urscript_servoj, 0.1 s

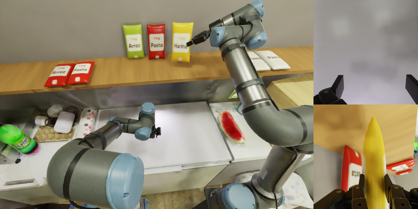R joints -83 -107 -53 -82 143 -224, 643 -141 620, 17 82 -54, -93 32 19, 28. L joints -102 -94 -126 -50 90 174, 397 89 86, 0 0 -100, 12 99 0, 87. Camera -97 59 973, 66 -2 -75, -4 -100 0
servoj([-1.4449, -1.8748, -0.9281, -1.4346, 2.4877, -3.9178]) # right
rq_move(173) # right
servoj([-1.7731, -1.6457, -2.2004, -0.8696, 1.5706, 3.0434]) # left
rq_move(1) # left

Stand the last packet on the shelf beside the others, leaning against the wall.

servoj([-1.4853, -1.9749, -0.8636, -1.3655, 2.5534, -4.0324]) # right
rq_move(255) # right
